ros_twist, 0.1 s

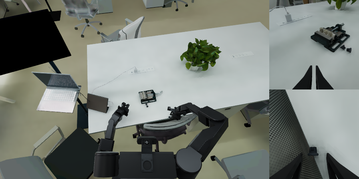R 431 -262 16, -1 46 -89, 97 -22 -13, 43. L 516 122 78, 80 -52 -30, -55 -84 0, 6. Camera -82 46 1257, 55 1 -84, 0 -100 -1

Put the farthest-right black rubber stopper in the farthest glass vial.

right_twist: {linear: {x: 0.000, y: 0.000, z: 0.000}, angular: {x: 0.00, y: 0.00, z: 0.00}}
right_gripper: {position: 0.044}
left_twist: {linear: {x: 0.000, y: 0.000, z: 0.000}, angular: {x: 0.00, y: 0.00, z: 0.00}}
left_gripper: {position: 0.007}
